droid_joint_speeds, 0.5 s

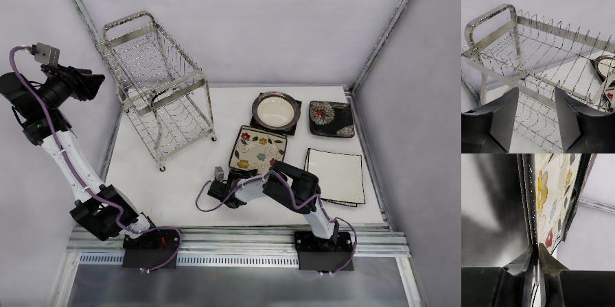R joints 68 121 61 -19 65 -13, 269 -65 33, 87 -27 -41, 40 -11 91, 6. L joints 40 80 88 -2 66 -6, 368 417 460, 91 -43 0, -43 -91 1, 45. Camera -171 15 969, 49 1 -87, 2 -100 -1

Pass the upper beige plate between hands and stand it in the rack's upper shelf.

[0.03, 0.00, 0.02, -0.07, 0.00, 0.06, 1.00, 0.00, 0.00, 0.00, 0.00, 0.00, 0.00, 0.51]
